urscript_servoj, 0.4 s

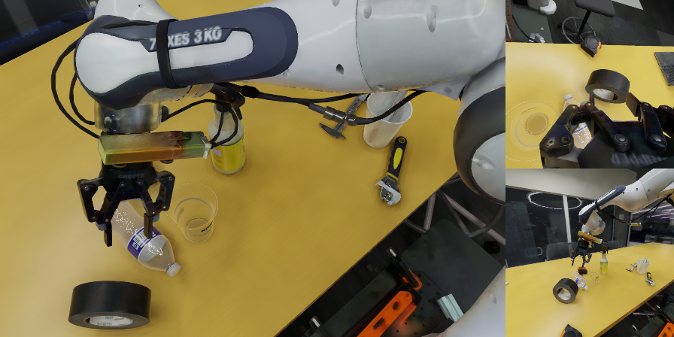R joints -16 22 43 -102 24 101 25, 456 346 179, -50 46 -74, 23 89 40, 58. Camera 128 352 829, 41 -31 -86, -60 -80 0
servoj([-0.2867, 0.3796, 0.7572, -1.7798, 0.4221, 1.7694, 0.4314])
rq_move(86)

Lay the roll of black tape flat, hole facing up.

servoj([0.0049, 0.7828, 0.6311, -1.3942, 0.3248, 1.6976, 0.9573])
rq_move(87)
